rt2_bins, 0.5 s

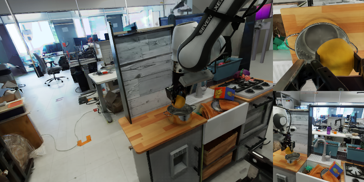R 712 51 118, 17 -2 -99, 4 100 -1, 56. Camera 239 429 440, 87 -31 -37, -39 -91 -15

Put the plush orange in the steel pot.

0 131 118 122 128 128 128 211
